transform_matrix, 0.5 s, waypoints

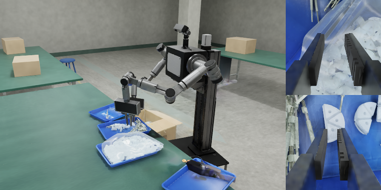R 425 30 29, 22 51 -83, 97 1 26, 10. L 516 243 118, -11 -12 -99, -72 70 -1, 20. Camera 942 1677 864, -32 -88 -34, -94 34 0
right matrix: -0.136 0.967 0.217 0.425 0.860 0.006 0.511 0.030 0.493 0.256 -0.832 0.029; gripper: 0.010
left matrix: -0.690 -0.715 -0.109 0.516 -0.705 0.699 -0.123 0.243 0.164 -0.008 -0.986 0.118; gripper: 0.020

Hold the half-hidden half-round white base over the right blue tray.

right matrix: -0.034 0.993 0.114 0.430 0.743 -0.052 0.667 0.020 0.668 0.107 -0.736 0.022; gripper: 0.000
left matrix: -0.690 -0.716 -0.108 0.516 -0.705 0.698 -0.123 0.243 0.164 -0.009 -0.986 0.118
